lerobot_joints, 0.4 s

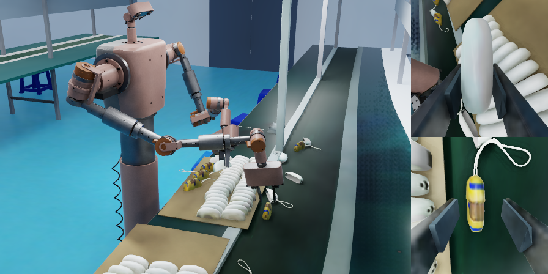R joints 156 -97 -111 -30 25 84 -79, 642 -122 51, 15 19 -97, 98 9 17, 47. L joints -113 -95 149 -100 -25 70 57, 444 -76 148, 20 -69 -70, -77 32 -54, 26. Camera 943 -1677 883, -32 88 -34, 94 34 0
{"right_j1.pos": 155.6, "right_j2.pos": -96.6, "right_j3.pos": -111.3, "right_j4.pos": -30.3, "right_j5.pos": 24.6, "right_j6.pos": 83.5, "right_j7.pos": -79.4, "right_grip.pos": 60, "left_j1.pos": -112.7, "left_j2.pos": -94.6, "left_j3.pos": 148.6, "left_j4.pos": -100.4, "left_j5.pos": -25.1, "left_j6.pos": 69.9, "left_j7.pos": 57.5, "left_grip.pos": 34}

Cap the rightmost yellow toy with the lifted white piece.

{"right_j1.pos": 155.6, "right_j2.pos": -96.6, "right_j3.pos": -111.3, "right_j4.pos": -30.3, "right_j5.pos": 24.6, "right_j6.pos": 83.5, "right_j7.pos": -79.4, "right_grip.pos": 59, "left_j1.pos": -112.7, "left_j2.pos": -93.6, "left_j3.pos": 148.7, "left_j4.pos": -103.3, "left_j5.pos": -29.7, "left_j6.pos": 78.3, "left_j7.pos": 53.7, "left_grip.pos": 0}
